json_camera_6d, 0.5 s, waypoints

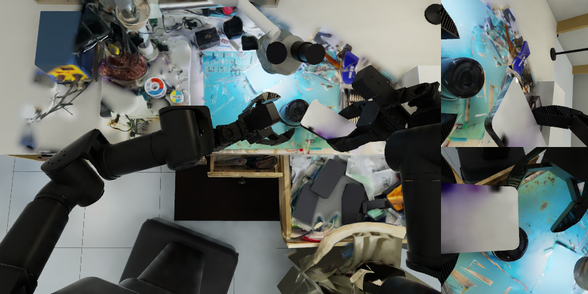R 286 -42 727, -43 14 89, 50 -79 36, 80. L 179 -91 783, 78 -30 54, 39 92 -5, 86. Camera 849, 2 -15 -99
{"right": {"position": [0.286, -0.042, 0.727], "rotation": [-0.754, -0.599, -0.270, 0.499, -0.789, 0.359], "gripper": 0.080}, "left": {"position": [0.179, -0.091, 0.783], "rotation": [0.482, -0.253, -0.839, 0.393, 0.918, -0.051], "gripper": 0.086}}

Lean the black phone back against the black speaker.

{"right": {"position": [0.286, -0.042, 0.727], "rotation": [-0.753, -0.599, -0.270, 0.499, -0.789, 0.359], "gripper": 0.039}, "left": {"position": [0.169, -0.079, 0.757], "rotation": [0.444, 0.260, -0.858, 0.150, 0.922, 0.357], "gripper": 0.075}}
